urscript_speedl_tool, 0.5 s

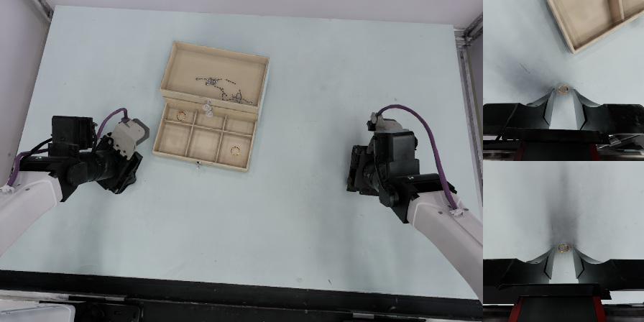R 271 736 169, 5 90 44, 100 -1 -10, 40. L -270 735 186, 29 89 35, 77 -1 -63, 39. Camera 753, 0 96 28, 100 0 0

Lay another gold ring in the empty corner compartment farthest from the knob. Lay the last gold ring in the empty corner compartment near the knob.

speedl(in_tool([0.001, 0.001, -0.002, 0.00, 0.00, 0.00]), a=5) # right
rq_move(146) # right
speedl(in_tool([0.000, 0.000, -0.003, 0.00, 0.00, 0.00]), a=5) # left
rq_move(145) # left
